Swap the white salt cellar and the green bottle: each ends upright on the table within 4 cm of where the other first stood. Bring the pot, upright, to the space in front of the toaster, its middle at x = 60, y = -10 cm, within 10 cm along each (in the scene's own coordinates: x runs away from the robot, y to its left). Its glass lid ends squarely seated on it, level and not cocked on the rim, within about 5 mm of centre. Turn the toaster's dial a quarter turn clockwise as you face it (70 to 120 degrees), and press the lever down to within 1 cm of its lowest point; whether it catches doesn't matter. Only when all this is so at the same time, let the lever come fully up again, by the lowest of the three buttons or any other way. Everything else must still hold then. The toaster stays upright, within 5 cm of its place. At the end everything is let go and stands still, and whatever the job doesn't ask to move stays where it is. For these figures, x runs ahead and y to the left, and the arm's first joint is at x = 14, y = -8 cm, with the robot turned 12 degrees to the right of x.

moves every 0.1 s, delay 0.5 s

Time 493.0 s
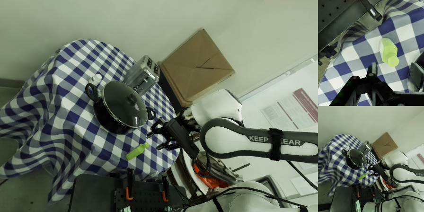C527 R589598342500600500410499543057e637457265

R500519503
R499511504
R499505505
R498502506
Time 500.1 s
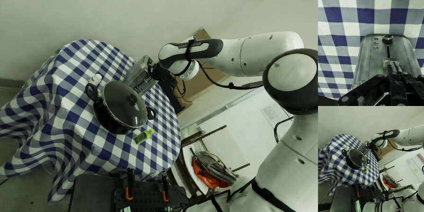C527 R573593440504595530400502506000e588477319

R499499495
R500499496
R501500497
R501501498
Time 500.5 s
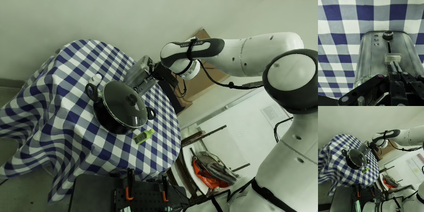C527 R573592441503595530400501507000e589476319

R501501498
R501501499
R501501499
hold
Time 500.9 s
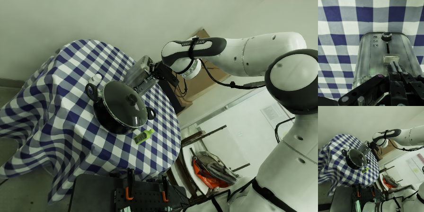C527 R573591440502596529400500506000e590476319

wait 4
R500507501501502500500
R499514502501503500500
R499525503501503500500
R498534505501503500500
R498542508502503500500
R499546510502503500500
R500542511502502500500
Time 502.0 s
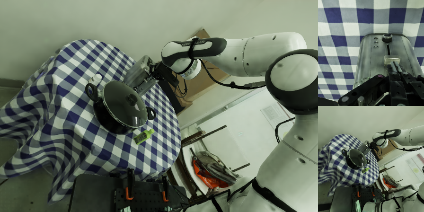C527 R573592439502596528400501506000e589476319

R500538511
R500528511
R500522511
R500518511
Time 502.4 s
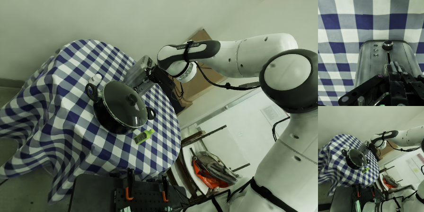C527 R573600438502596527400500507000e588479321

R500517511
R500517511
R500517511
R500517511
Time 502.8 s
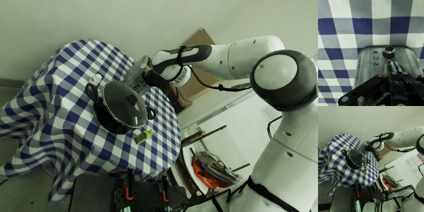C527 R573605438502596527400500508000e587481324

R500517511
R500521511
R500525511
R500525511
R500523511
R500520511
R500518511
R500517511
R500517511
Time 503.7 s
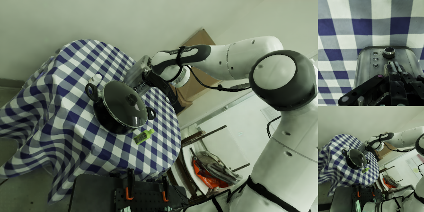C527 R573607438502596527400499508000e587482324

R500517511
R500517511
R500509510
R500502509
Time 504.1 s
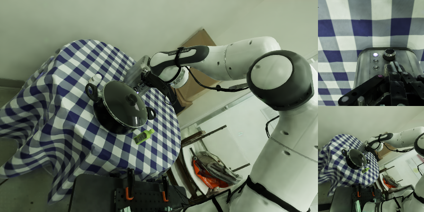C527 R573608438502596527400500508000e587482324

R499487508
R499473507
R500461504
R500456500
R500455486500499497514
R500455474500500497512
R499465461500501498540
R499472452499502499540
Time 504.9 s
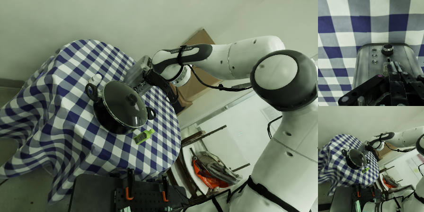C527 R572601439501596529400498508000e588479322

R500482457499502499540
R502488465499502499540
R503493478500502499540
R504497489500502499540
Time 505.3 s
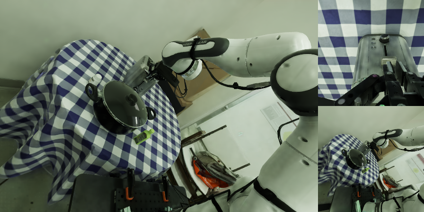C527 R571587436501595530400499506013e592473315

R504498496501502498536
R503499500501502498526
R502498501501502498517
R502498501501502498507
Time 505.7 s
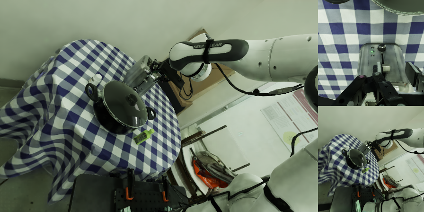C527 R570583425501596529400499506051e596467307

R501498501
hold
hold
hold
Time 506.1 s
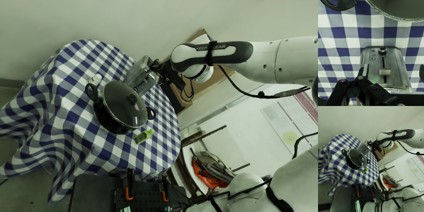C527 R571583424501596528400499507088e597465306

hold
hold
hold
hold
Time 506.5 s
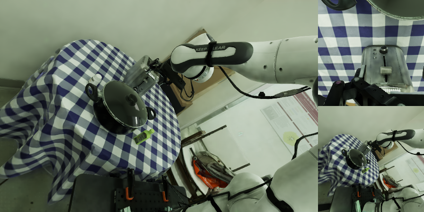C527 R571582424503596529400500508087e597465306

hold
hold
hold
hold
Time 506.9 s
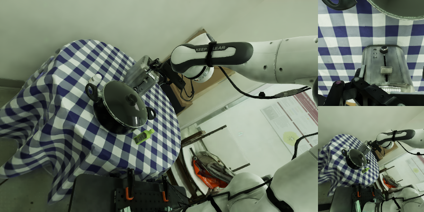C527 R571582424503596529400500508087e597465306

hold
hold
hold
hold
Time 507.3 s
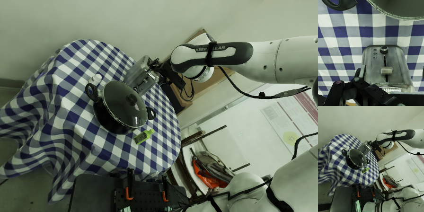C527 R571582424503596529400500508087e597465306

hold
hold
hold
hold
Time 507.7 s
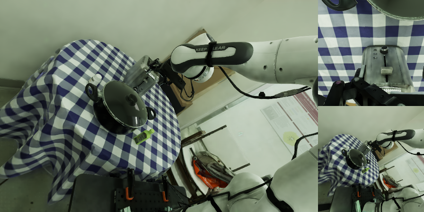C527 R571583424503596529400500508087e597465306

done
